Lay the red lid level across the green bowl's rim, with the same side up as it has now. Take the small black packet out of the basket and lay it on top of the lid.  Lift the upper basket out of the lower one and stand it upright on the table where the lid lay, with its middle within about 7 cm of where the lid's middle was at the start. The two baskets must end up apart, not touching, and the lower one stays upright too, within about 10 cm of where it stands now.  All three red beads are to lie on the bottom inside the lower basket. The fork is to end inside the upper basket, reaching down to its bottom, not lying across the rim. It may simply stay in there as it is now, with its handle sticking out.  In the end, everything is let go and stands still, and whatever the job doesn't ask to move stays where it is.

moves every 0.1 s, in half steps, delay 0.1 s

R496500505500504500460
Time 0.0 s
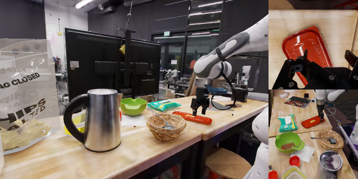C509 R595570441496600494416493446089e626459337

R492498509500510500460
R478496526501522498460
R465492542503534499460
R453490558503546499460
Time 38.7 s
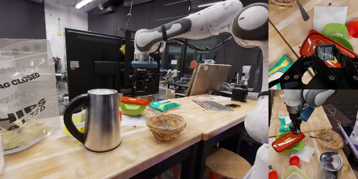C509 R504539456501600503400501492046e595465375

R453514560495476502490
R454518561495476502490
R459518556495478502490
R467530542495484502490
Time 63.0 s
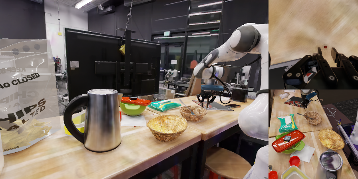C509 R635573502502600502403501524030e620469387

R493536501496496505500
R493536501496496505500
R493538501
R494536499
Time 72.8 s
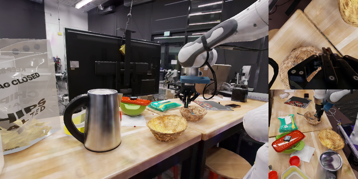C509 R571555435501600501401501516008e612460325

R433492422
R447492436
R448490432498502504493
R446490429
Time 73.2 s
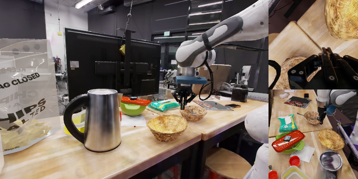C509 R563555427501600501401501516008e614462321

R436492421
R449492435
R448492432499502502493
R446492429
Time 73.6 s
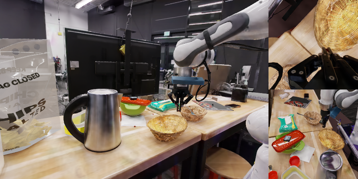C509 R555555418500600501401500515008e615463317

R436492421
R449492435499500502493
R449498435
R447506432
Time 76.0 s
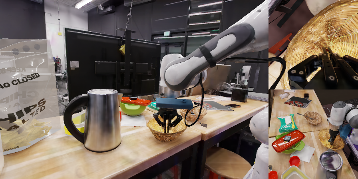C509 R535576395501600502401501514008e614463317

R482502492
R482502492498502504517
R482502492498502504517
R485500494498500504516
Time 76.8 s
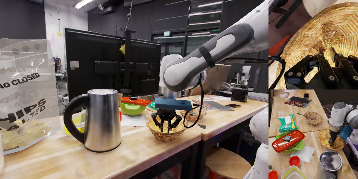C509 R533576394499600501401499515024e614463317

hold
R499484502
R499470502
R496436505
R495406507
R480402522
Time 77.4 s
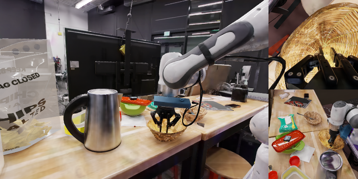C509 R531571394497600501401497515024e614463317

R467412536500496496500
R477444534501496494500
R468468545498496490510
R456486551498494490510
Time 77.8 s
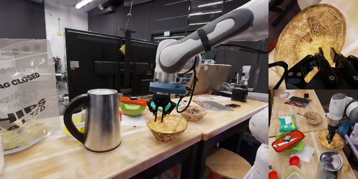C509 R525560398495600502401495513026e612462319

R442492560496494490508
R450494550497496492500
R443500556496496494500
R439502561498496495500
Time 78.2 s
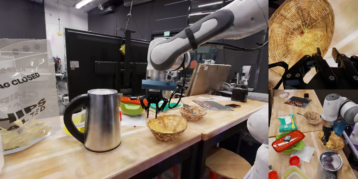C509 R517560405497600501400497509034e606460329

R428506567500496496500
R439506557
R442522555499498497500
R442536555500498496500
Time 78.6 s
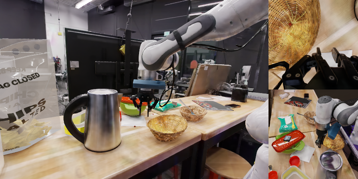C509 R508561412498600500400498507034e601459343

R450536550
R459548541
R470552535
R479552528
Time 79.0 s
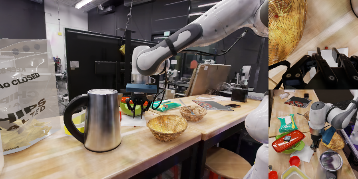C509 R501568417499600500400499506034e597460355

R486542522
R492534518
R498526514
R501516513
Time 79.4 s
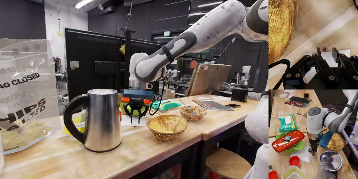C509 R499574418498600499400499506034e595461362

R502512512
R504512510
R504514510
R506516511
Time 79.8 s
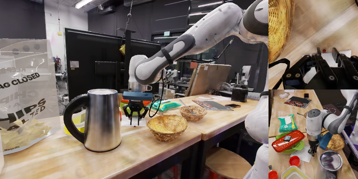C509 R499576418498600498400498506034e595462364

R507516509
R507518509
R509516508
R509516508
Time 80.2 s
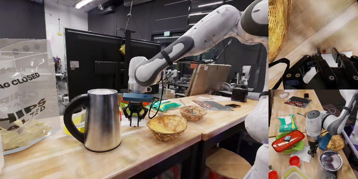C509 R498578419498600498400498506034e594462366

R509512508
R510510507505500498500
R510508507505500498500
R512506507506500496500
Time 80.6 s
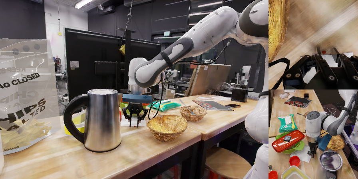C509 R498579419498600498400498506034e594463367

R513506505506500496500
R513504505506500496500
R511504505
R509502504
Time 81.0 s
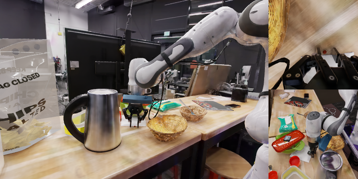C509 R499579419499600500400499506034e594463367

R508502501
R508502501
R508502501
R508502501
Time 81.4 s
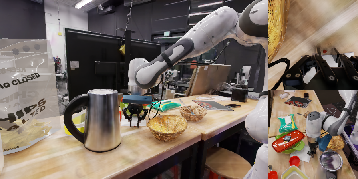C509 R499579419499600500400499506034e594463367

R508502501
R506502501
R504500502
hold
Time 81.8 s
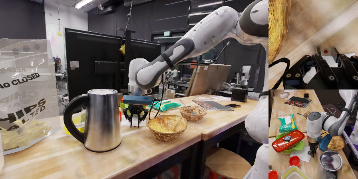C509 R499580419499600501400499506034e594463366

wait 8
R499500497
R497502497
R497502497
R497502497
R497502497498500499466
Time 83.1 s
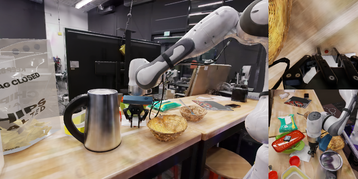C509 R500580419499600501400499506034e594462366

R497502497498500499466
R497502497498500499468
R498504495498500499478
R500504496498500499489
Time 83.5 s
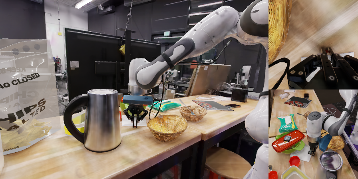C509 R499579419499600501400499506008e594462366

R500504496498500499493
R500504496498500499493
R500504496498500499493
R500504496
R500504496
R500504496
R500504496
R500494496
R500484496
R500454496
R499426497
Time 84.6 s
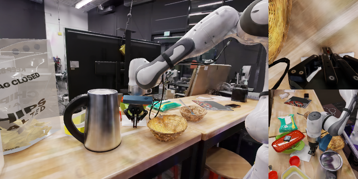C509 R500579419500600501400500506008e595462365

R494396499
R490372502
R492380503502496505493
R495400502502494505493
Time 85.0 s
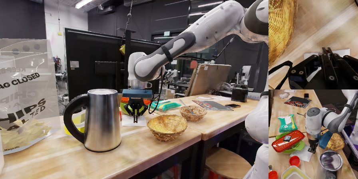C509 R500569419502600500400502508008e595461362

R497430503502494505493
R497452503500496504493
R496464505500496504493
R496466505500496504493
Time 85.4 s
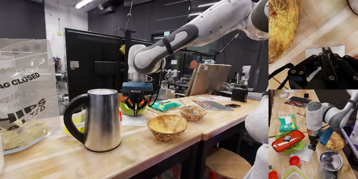C509 R500564418502600500400502508008e596460358

R493466506499496506493
R493466506499496506493
R496470505
R498478504
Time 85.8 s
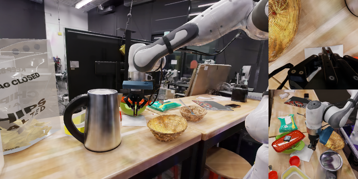C509 R499561419500600500400500506008e597460358

R501488503
hold
hold
R501504498
